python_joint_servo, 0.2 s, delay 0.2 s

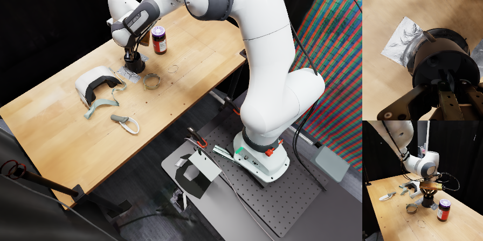R joints -6 42 17 -98 -15 141 -33, 668 124 50, 4 6 -100, -77 63 1, 9. Camera -88 427 913, 36 -29 -89, -64 -77 -1
arm.servo_j([-0.103, 0.739, 0.304, -1.709, -0.256, 2.454, -0.570])
arm.gripper.move(0.009)

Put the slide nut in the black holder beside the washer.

arm.servo_j([-0.103, 0.758, 0.299, -1.697, -0.266, 2.465, -0.559])
arm.gripper.move(0.000)
